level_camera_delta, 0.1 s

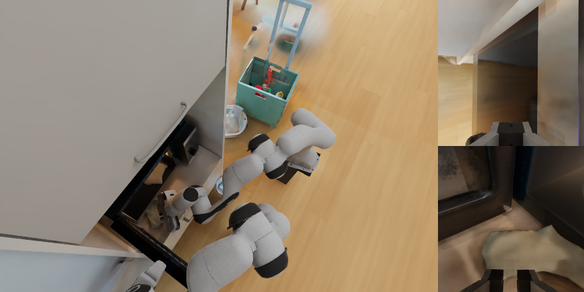R -293 1290 216, -60 77 -20, -37 -4 93, 12. L -234 1062 -48, 29 83 47, 45 -56 70, 0. Camera 1789, 0 90 43, 100 0 0

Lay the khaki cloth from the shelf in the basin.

R486514482498495504501
